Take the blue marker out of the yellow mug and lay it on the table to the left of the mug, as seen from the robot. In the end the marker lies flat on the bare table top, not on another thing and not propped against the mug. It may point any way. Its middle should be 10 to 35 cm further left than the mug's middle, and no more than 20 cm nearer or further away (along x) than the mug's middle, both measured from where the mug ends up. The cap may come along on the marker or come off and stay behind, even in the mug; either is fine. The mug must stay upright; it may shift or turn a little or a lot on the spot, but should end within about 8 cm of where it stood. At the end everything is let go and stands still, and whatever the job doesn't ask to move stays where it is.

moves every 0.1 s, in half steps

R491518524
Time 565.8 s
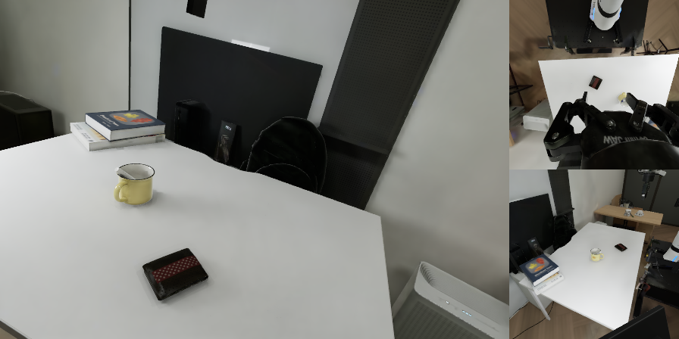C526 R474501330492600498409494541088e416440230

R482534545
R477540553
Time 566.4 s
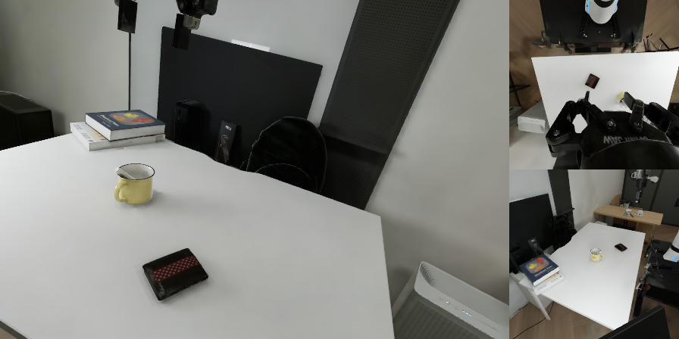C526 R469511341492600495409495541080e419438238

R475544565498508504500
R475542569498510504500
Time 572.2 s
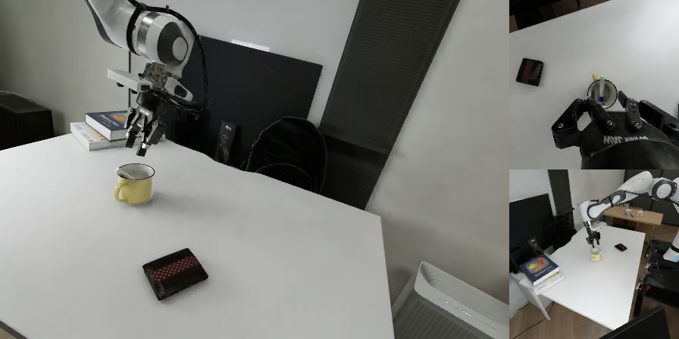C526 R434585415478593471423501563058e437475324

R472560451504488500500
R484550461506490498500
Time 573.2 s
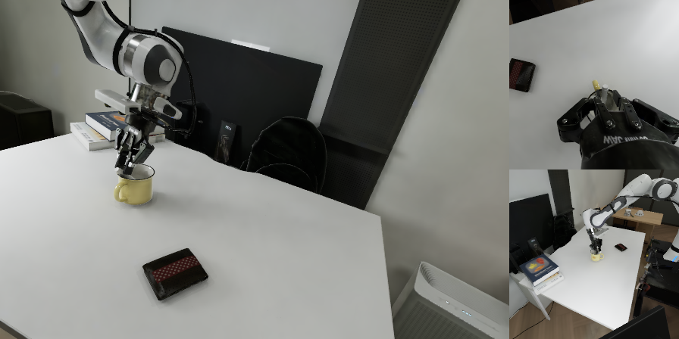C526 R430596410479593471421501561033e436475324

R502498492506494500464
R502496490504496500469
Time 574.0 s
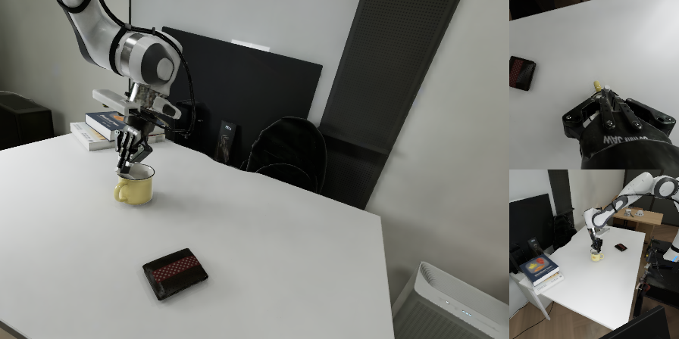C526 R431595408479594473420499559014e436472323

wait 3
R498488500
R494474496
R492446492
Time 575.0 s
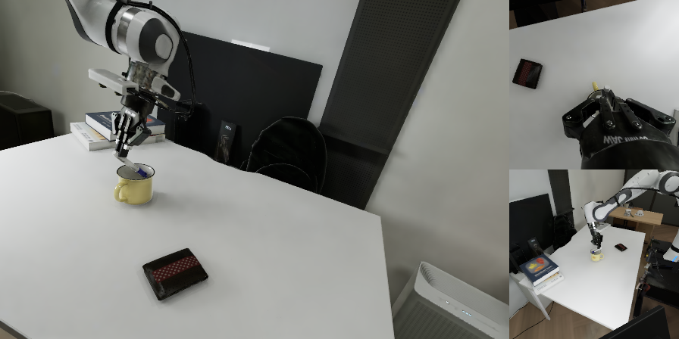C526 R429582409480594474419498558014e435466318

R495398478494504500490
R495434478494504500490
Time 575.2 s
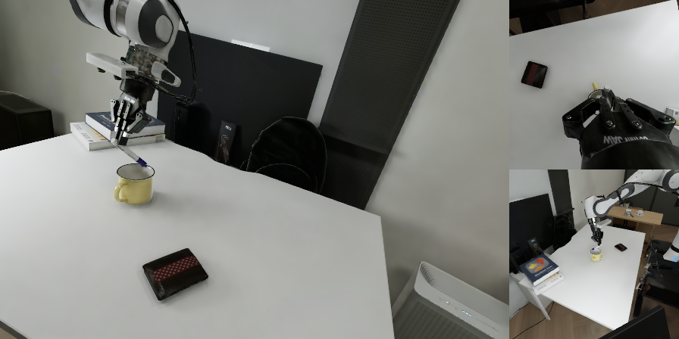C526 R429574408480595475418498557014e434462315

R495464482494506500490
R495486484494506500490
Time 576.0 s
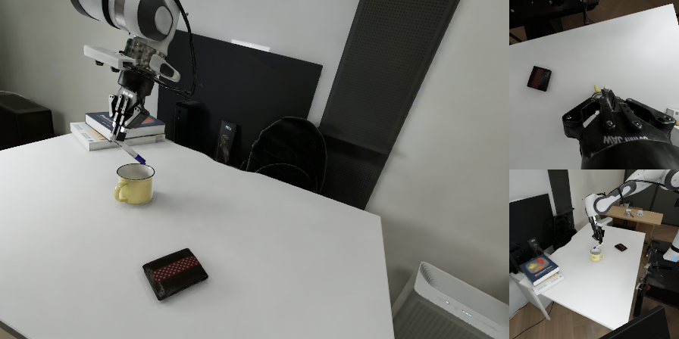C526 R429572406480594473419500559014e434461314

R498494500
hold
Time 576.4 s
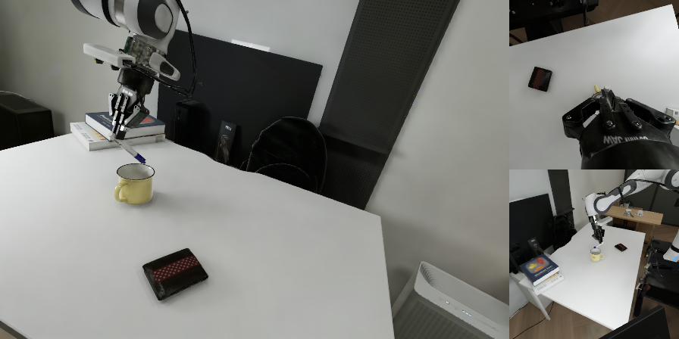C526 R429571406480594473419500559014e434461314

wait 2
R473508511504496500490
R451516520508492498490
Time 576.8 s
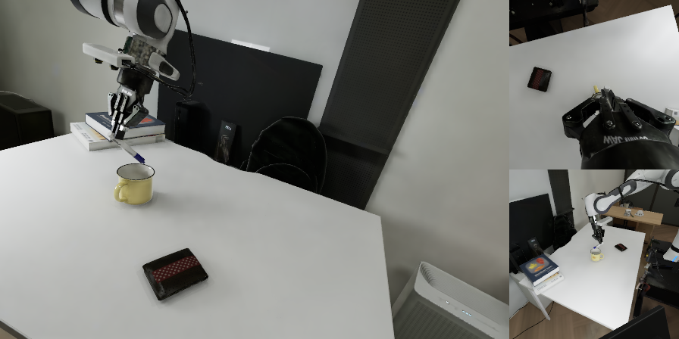C526 R428571406480594473419500559014e434461314

R433524527518482495490
R424534532530474491490
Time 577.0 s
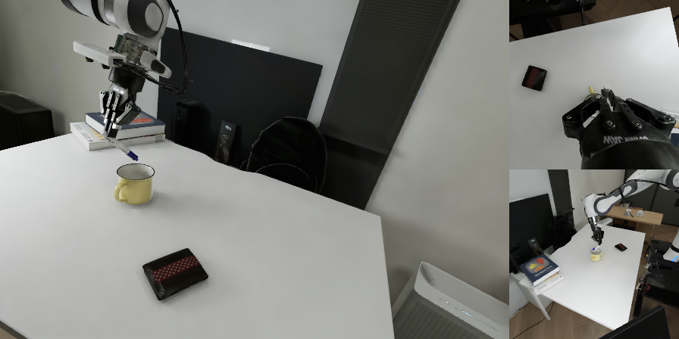C526 R422572408481595476417497556014e432460314

R430540531537468490490
R445540523541462486490
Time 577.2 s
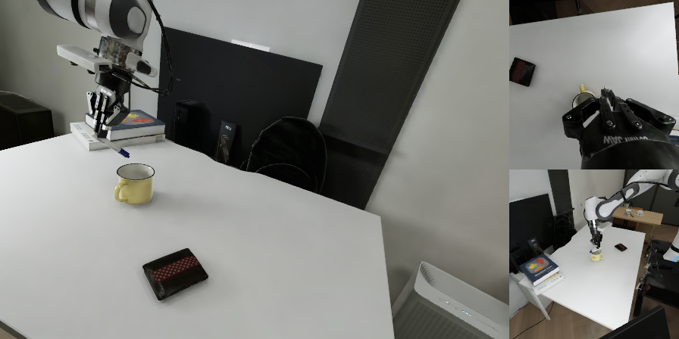C526 R415575411483597483414494551014e429460314

R455536518541458486490
R459534514543458486490
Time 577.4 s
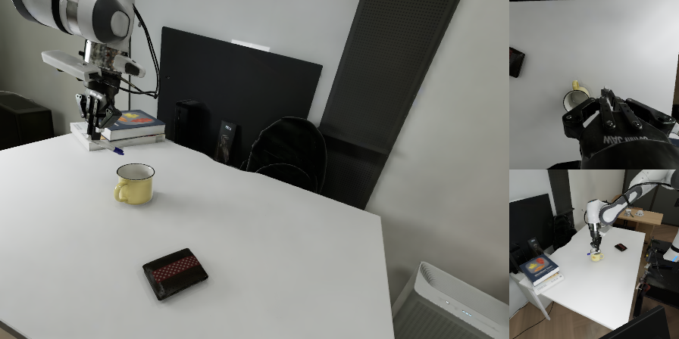C526 R410578413487599491410492542014e427459313

R461534512543456486490
R461538512543456486490
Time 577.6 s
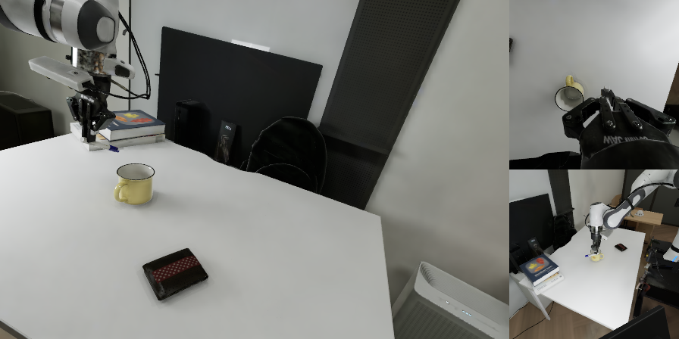C526 R406581415490600500406491533014e425458311

R463542510543456486490
R461544512541456486490
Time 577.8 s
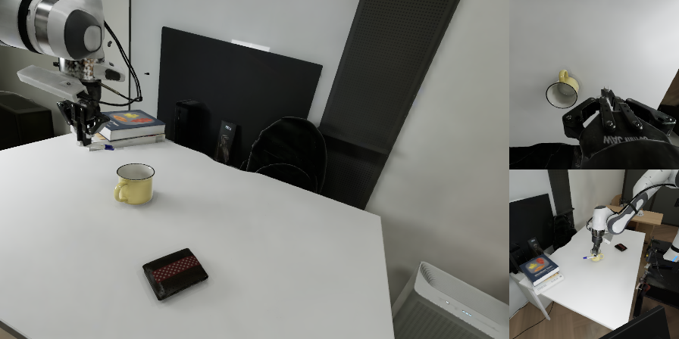C526 R403584416492599509403491524014e424457311

R463548510541456486490
R465550512541456486490
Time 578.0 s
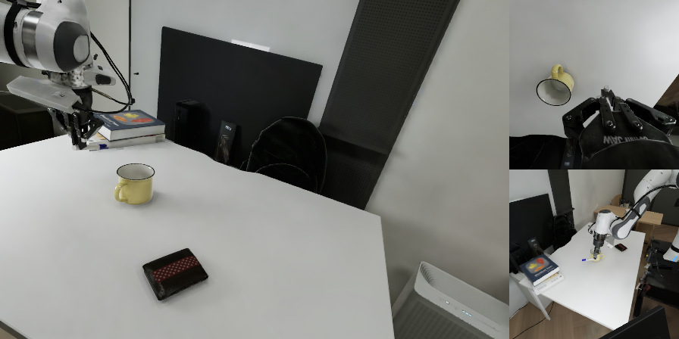C526 R400587417494598518401491514014e422457311

R469558515543456486490
R471566517543454486490
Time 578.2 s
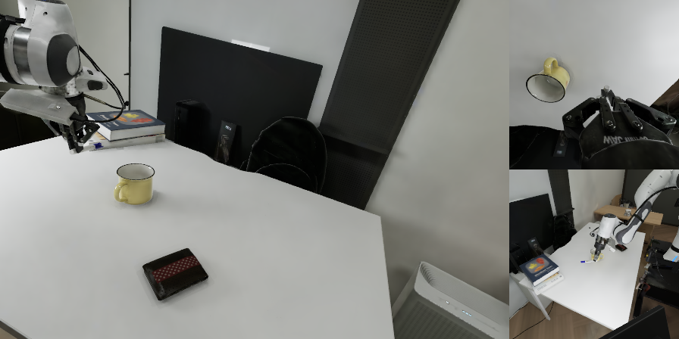C526 R397591417495596527400493505014e421458312

R473580515537460488490
R475588515531466489490
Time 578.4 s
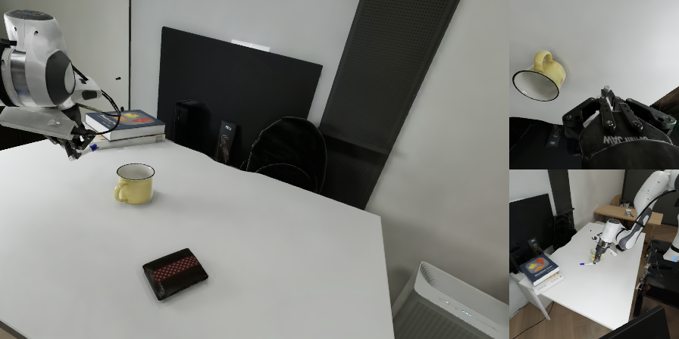C526 R396596418495594534400496496014e418461315

R475584515524472491490
R479576515516480495490
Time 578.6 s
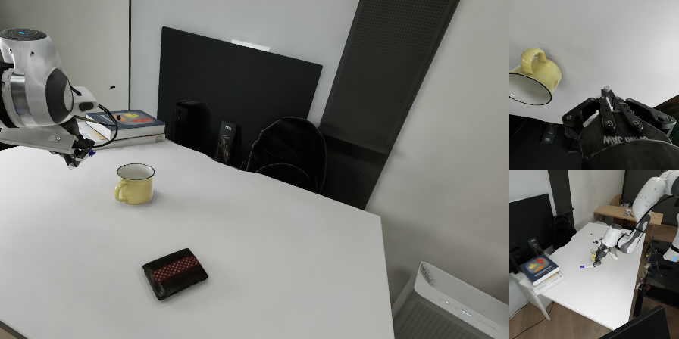C526 R395601418495592538400498492014e415464317

R483564515510484496490
R489550517508488496490
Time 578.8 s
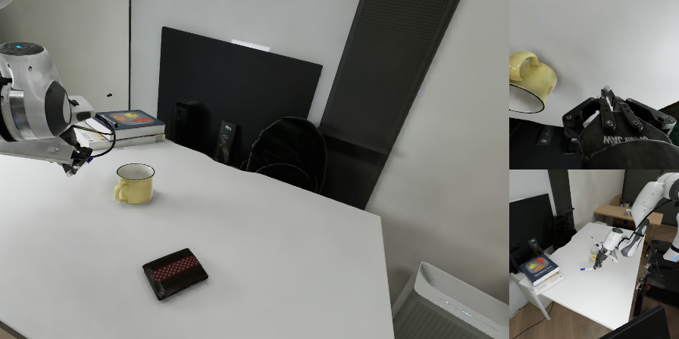C526 R393607417494592539401498489014e413467319

R493540524508490496490
R493530522508492496490
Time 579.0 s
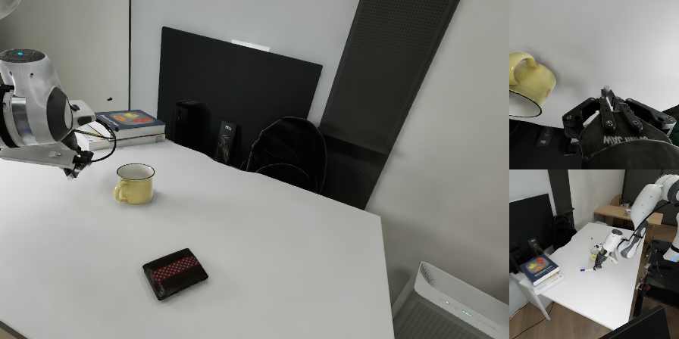C526 R394609417494592540401499489014e413470321

R491528520506492498490
R489526517506492498490
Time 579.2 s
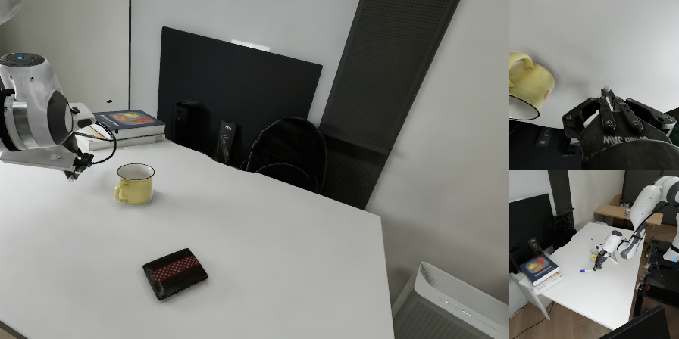C526 R394611418495592540401499488014e412471322

R491526518506492498490
R491526518506492498490
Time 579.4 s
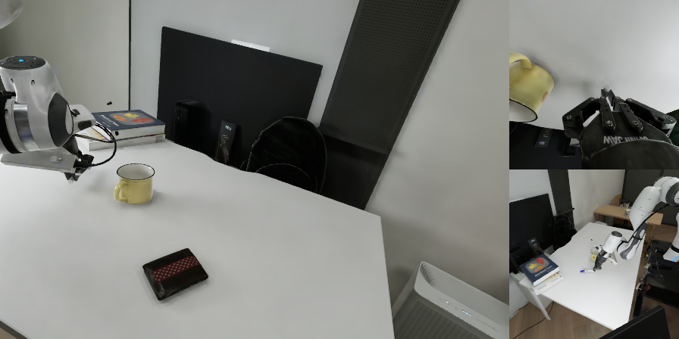C526 R394613418494592540401499488014e412472322

R491528516506492498490
R491522516506492498490
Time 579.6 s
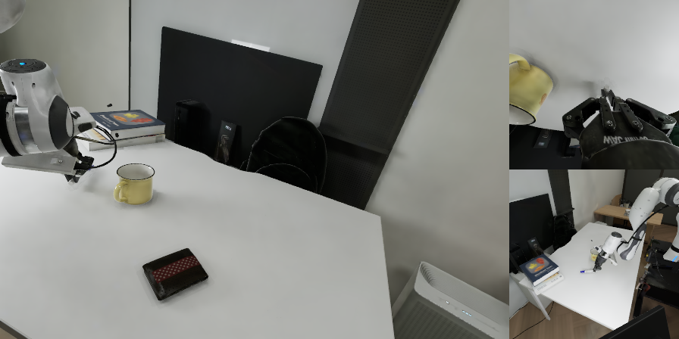C526 R394614418494592540401499488014e411473323

R491518516506494500490
R491512516506494500490
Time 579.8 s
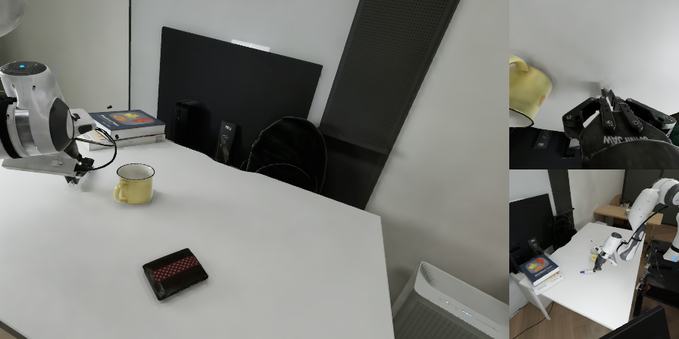C526 R393615418494592540401499488014e411474323

R491508516506494500490
R491506516506494498490
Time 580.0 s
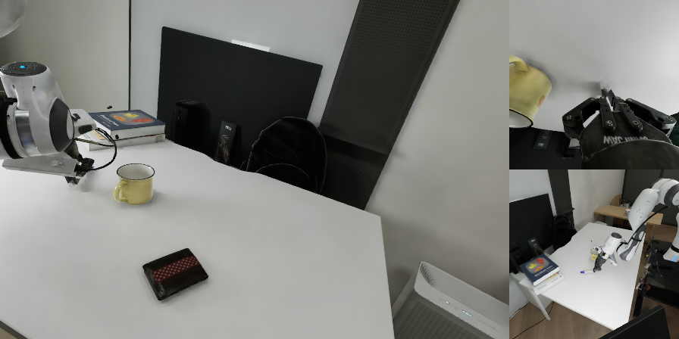C526 R393615418494591540401499488014e411474324

R491506514506494498490
R493508512504494498490
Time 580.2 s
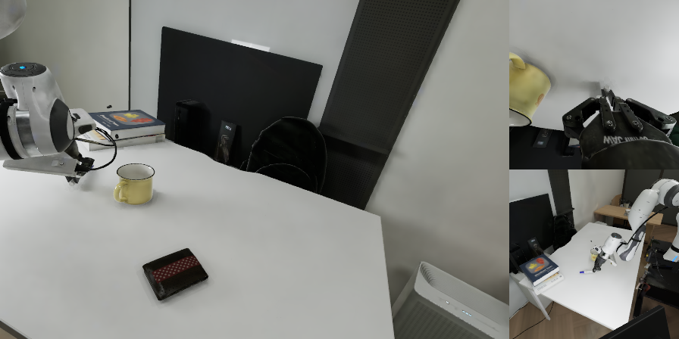C526 R393615419494591541401499487014e411475324

R494508508
R498504504
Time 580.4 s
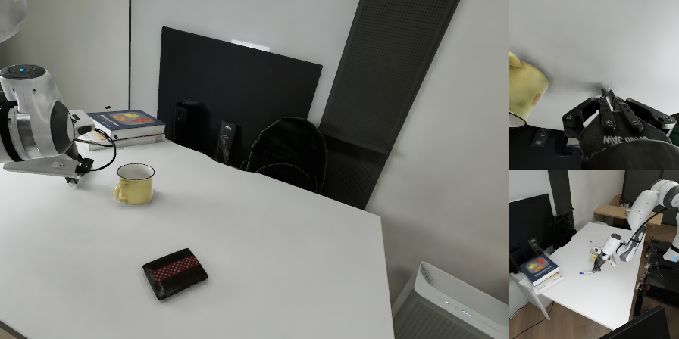C526 R392616420494591541401500486014e410476324

hold
hold
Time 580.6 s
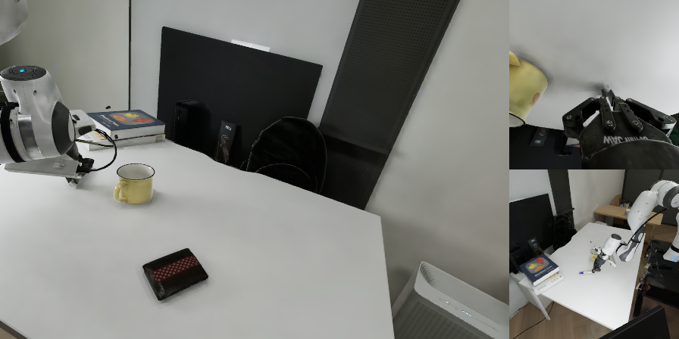C526 R392616420494591542401500485014e410476325

hold
hold
hold
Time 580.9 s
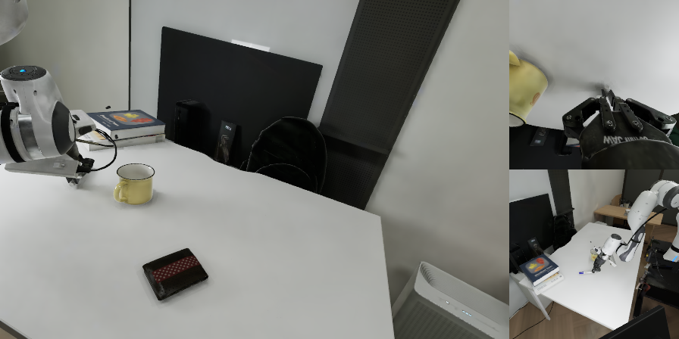C526 R392616420494591542401500485014e410476325

R500498498500500500536
R500498498500500500536
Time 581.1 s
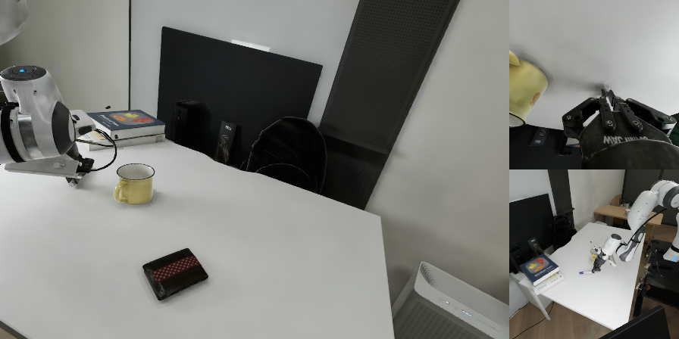C526 R392616420494591542401500485019e410476325

R500496498500500500540
R500494498500500500531
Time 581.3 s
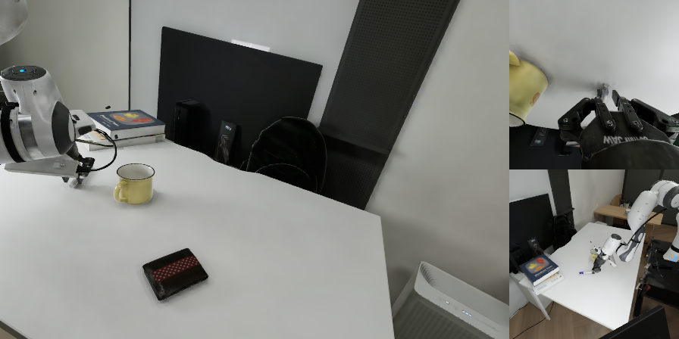C526 R392616420494591542401500485037e410476325

R500480496500500500529
R502466494500500500520
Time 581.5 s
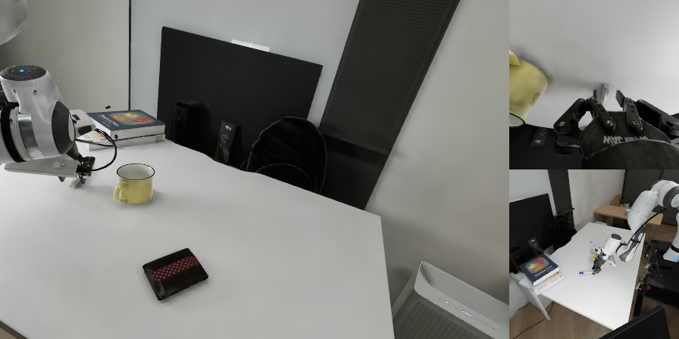C526 R392616420494590542401500485054e410476324

R502434490500500500526
R503406484498500500517
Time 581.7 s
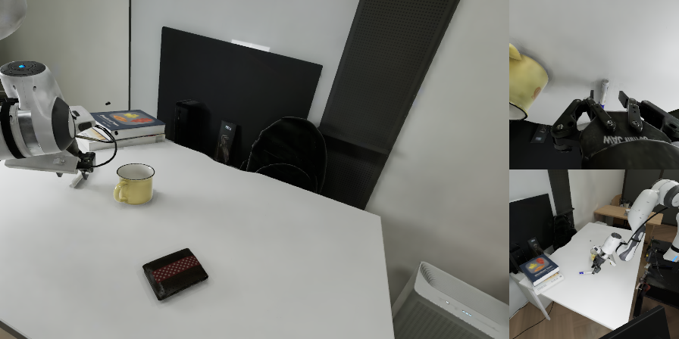C526 R392614421493590543401500485061e410475324

R505382472496500500527
R508368462494500500520
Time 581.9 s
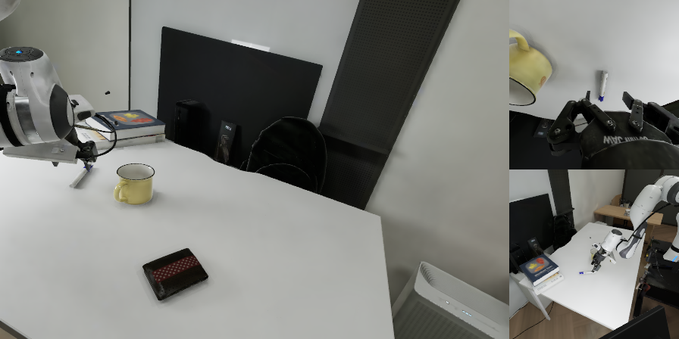C526 R392604423493589545401500485081e412469320

R510376456494500500511
R512390455492500498500
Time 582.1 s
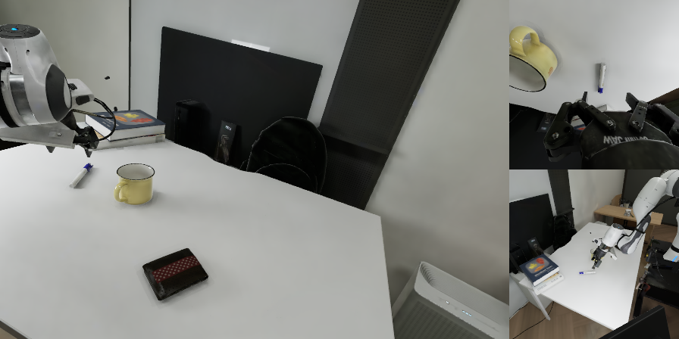C526 R392595422493589545401499486088e414463316

R510430456492498498500
R508462460492496498500
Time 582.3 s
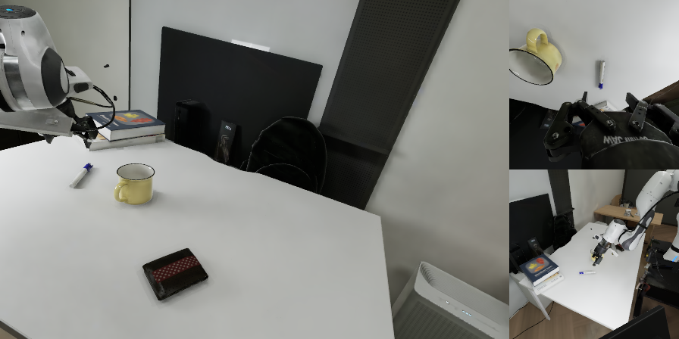C526 R392589421494589545401499487088e415459312

R506486466494496498500
R507500472494496498500
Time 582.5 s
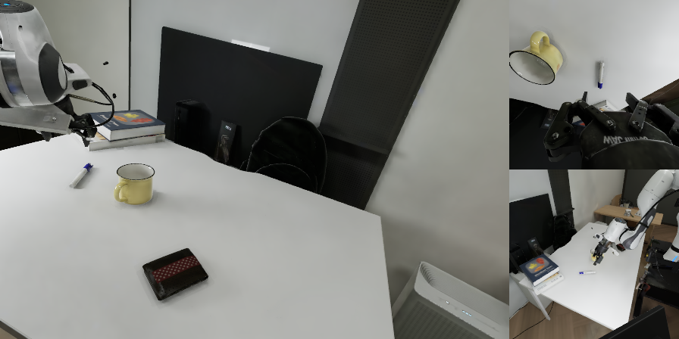C526 R392588419494589544401499487088e415458311

R507502476494496498500
R505498480496496498500
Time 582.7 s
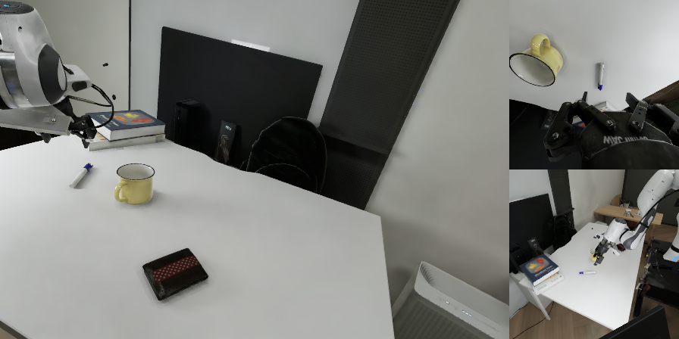C526 R392589418493590543401499486088e416458311

R505496484
R505492488
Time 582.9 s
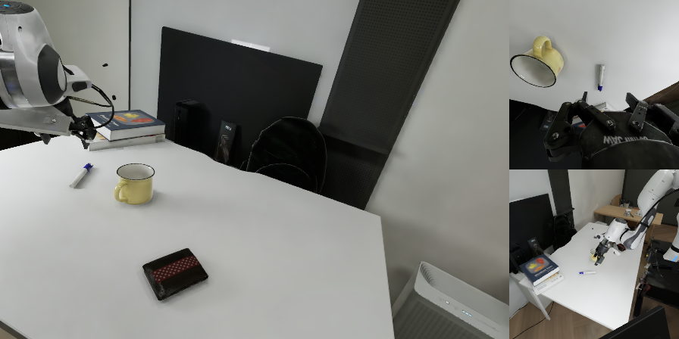C526 R393589417494590543401500486088e416457310

R502494492
R500496496
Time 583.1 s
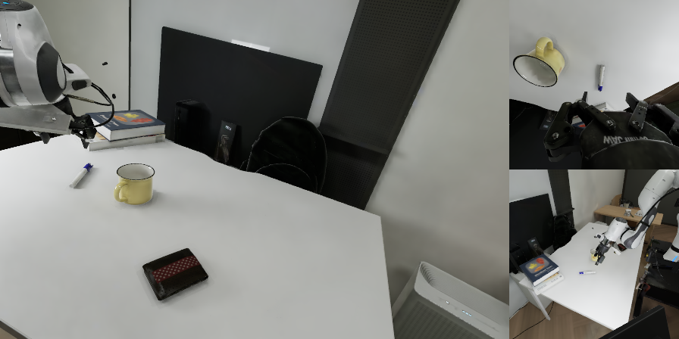C526 R393588417494590542401500485088e416457310

hold
hold
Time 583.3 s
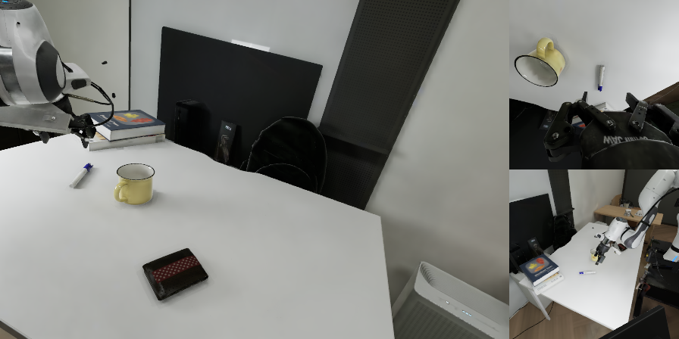C526 R393588416494590542401500485088e416456309

R500504504
R500502504
R500502504
R500502504
R500502504
R500502504
R500502504
R500502504
R498502504
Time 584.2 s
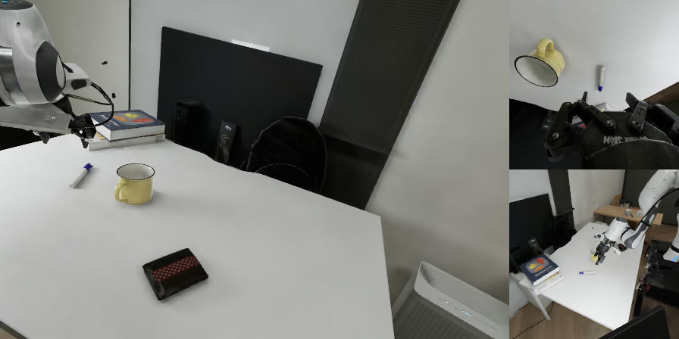C526 R393588416494590542401500485088e416456309

R498502504
R498502504
R498502504
R498502504
R498502504
R498502504
R498502504
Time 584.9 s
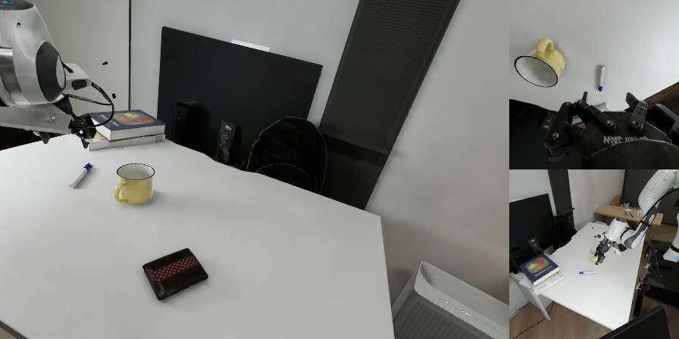C526 R393588417494590542401500485088e416456309

hold
hold
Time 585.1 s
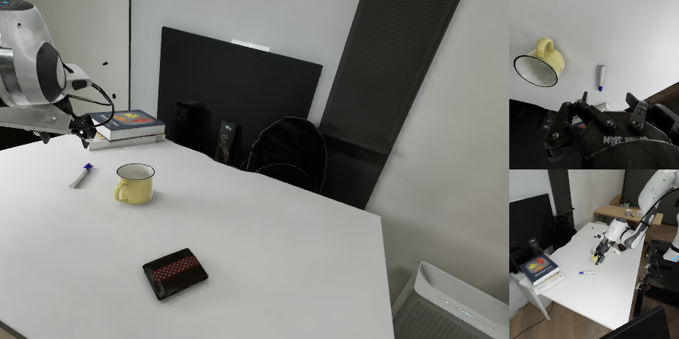C526 R393588417494590542401500485088e416457310

hold
hold
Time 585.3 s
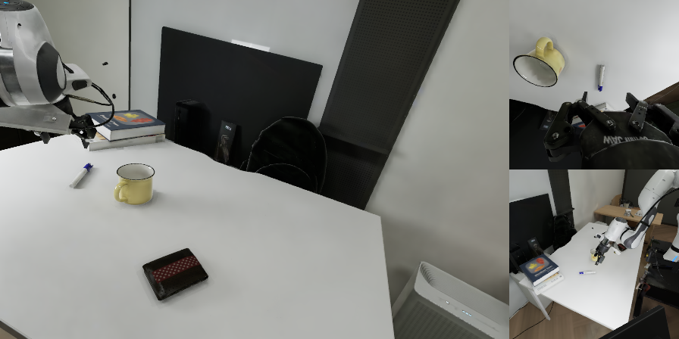C526 R393588417494590542401500485088e416457310

hold
hold
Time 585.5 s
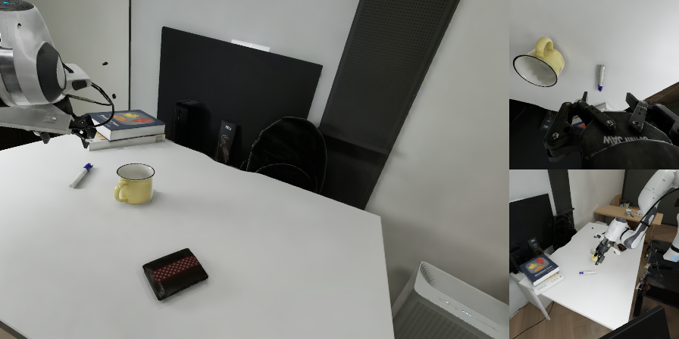C526 R393588417494590542401500485088e416457310

hold
